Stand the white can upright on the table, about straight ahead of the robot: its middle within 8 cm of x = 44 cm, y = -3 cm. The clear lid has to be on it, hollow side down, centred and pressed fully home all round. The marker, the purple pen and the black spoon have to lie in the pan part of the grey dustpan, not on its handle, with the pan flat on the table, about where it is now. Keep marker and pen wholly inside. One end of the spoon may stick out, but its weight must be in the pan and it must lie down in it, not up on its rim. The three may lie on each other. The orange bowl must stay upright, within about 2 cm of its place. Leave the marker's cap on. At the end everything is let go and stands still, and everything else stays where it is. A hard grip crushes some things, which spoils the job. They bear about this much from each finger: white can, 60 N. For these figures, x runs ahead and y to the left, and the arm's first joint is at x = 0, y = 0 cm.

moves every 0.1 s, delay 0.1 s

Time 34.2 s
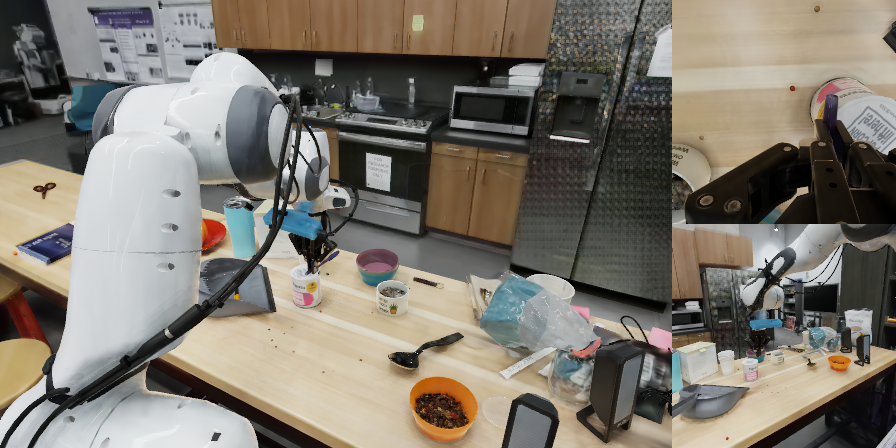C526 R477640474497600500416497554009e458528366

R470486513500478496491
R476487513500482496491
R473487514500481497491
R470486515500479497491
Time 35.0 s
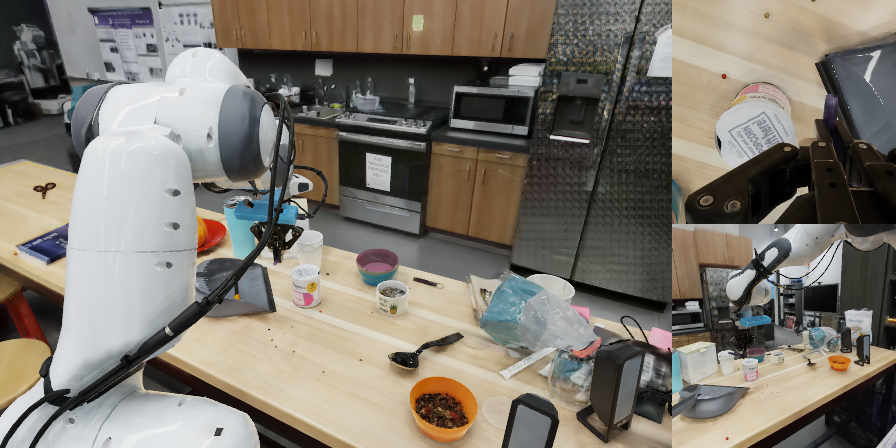C526 R456635479497600500402497518009e453527367

R473495519500481497491
R470500521500479497491
R477502520500482497491
R476513519500483497491
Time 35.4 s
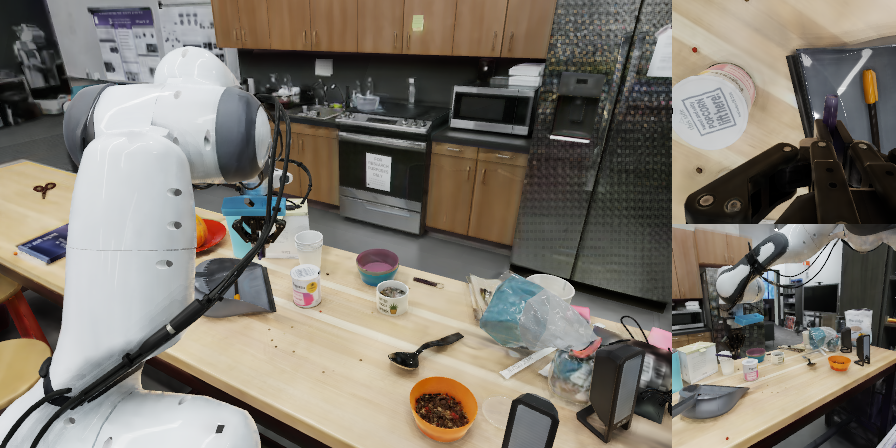C526 R446633481497600500400497498009e451528368

R476522518500483497491
R476527517500483497491
R482535516501487497491
R488542516502491497491
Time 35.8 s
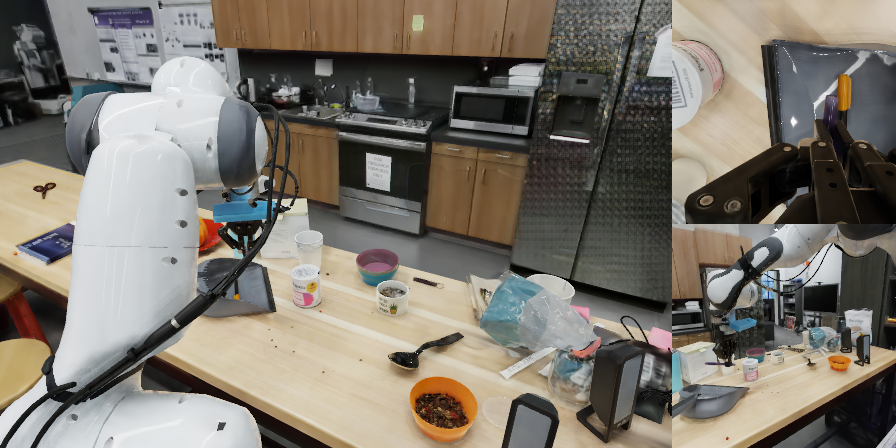C526 R437638482498600498402497482009e449531371

R494545515503494498491
R498538514503495498491
R500534511503497498491
R501528510503498497491
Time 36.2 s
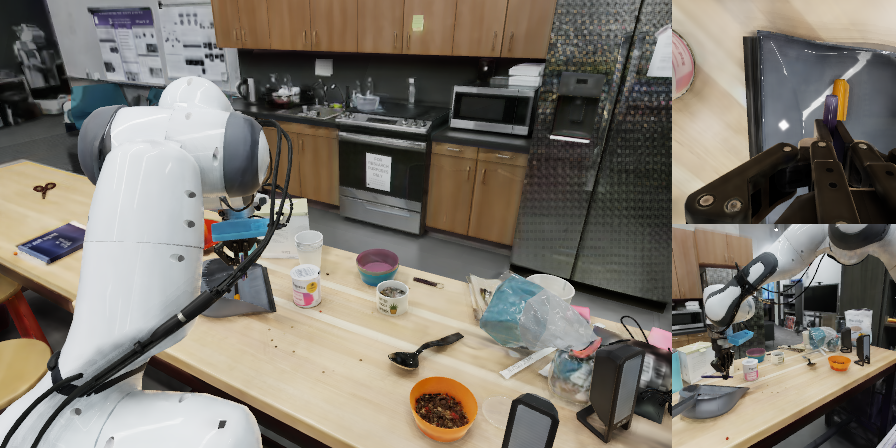C526 R433651483498600497403497476009e449536376

R501524509503498497491
R501522508503498497491
R502519508503499497491
R503516509503499497491
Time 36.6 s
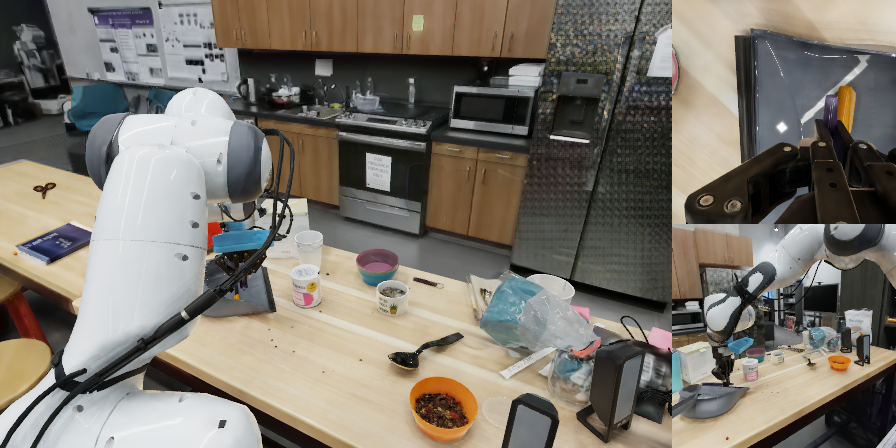C526 R433657482498600497403497475009e449538378

R503514509503499497491
R503513509503499497491
R503513509503500497491
R503514508503500497491
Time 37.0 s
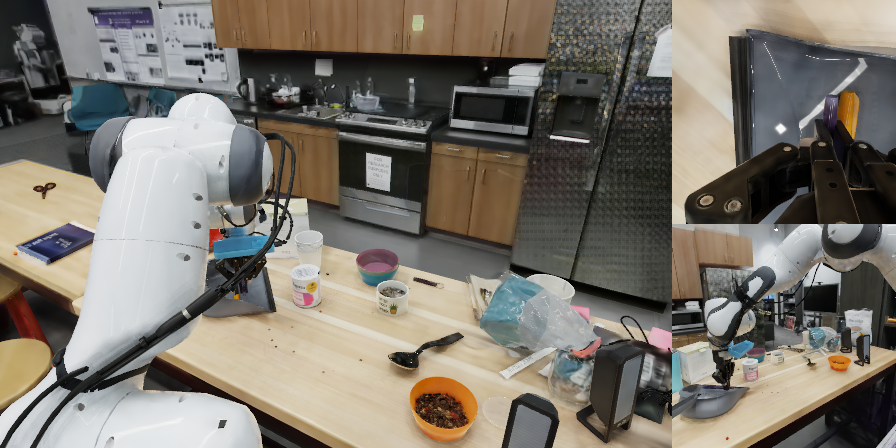C526 R432660482497600497403497475009e449540379

R504511509504500497491
R504509509504500497491
R505506509503500497491
R505504509503500496517
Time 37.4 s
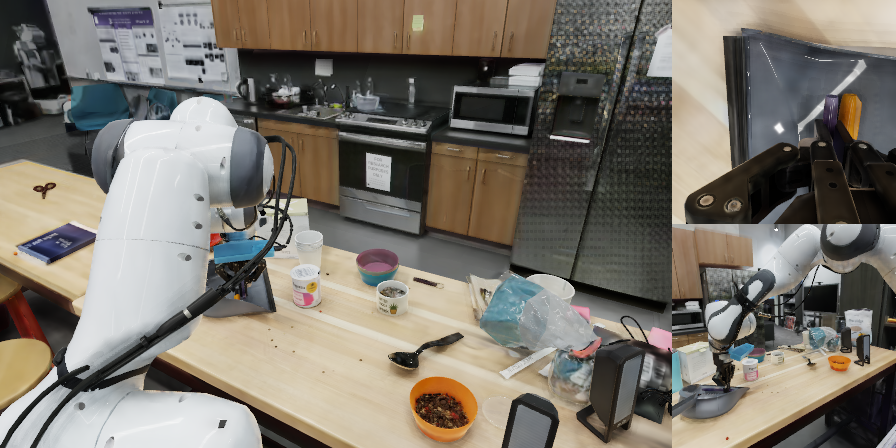C526 R432663482497600497403496475009e449541380

R505503509503500496517
R505503509503500496517
R504503508502500497507
R502503506
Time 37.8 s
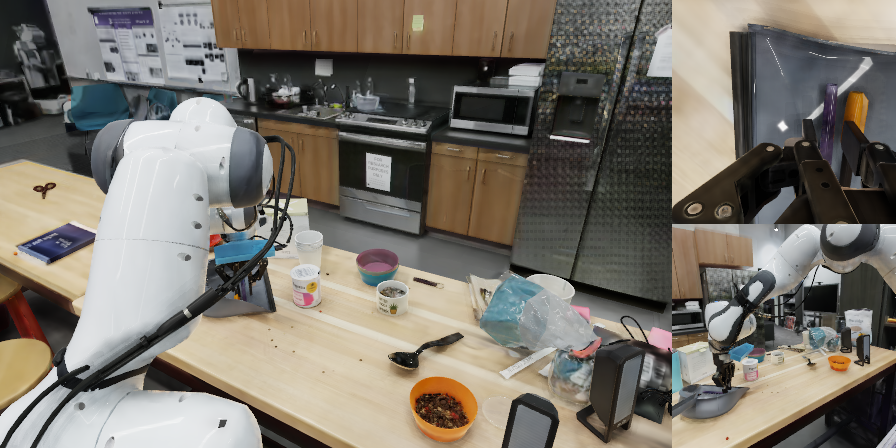C526 R433663483499600499404499474026e449541380

R501502504
R500501504
R500500503
R500499502
